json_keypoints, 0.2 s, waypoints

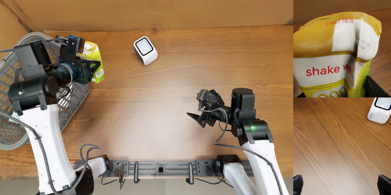R 236 -130 203, 46 67 -58, 85 -52 7, 86. L 336 234 376, 67 -41 -62, -39 -91 17, 43. Camera 28 35 899, 33 3 -94, -1 -100 -4
{"right": {"points": [180.6, -210.0, 272.9, 191.0, -102.1, 199.0, 281.1, -157.8, 206.7]}, "left": {"points": [254.9, 282.2, 449.5, 323.5, 204.9, 380.9, 348.1, 262.1, 370.2]}}

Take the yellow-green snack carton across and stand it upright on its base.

{"right": {"points": [196.4, -199.3, 293.3, 187.8, -88.9, 222.8, 286.6, -126.2, 232.0]}, "left": {"points": [241.6, 256.2, 444.1, 302.0, 165.8, 385.3, 335.1, 214.3, 375.0]}}
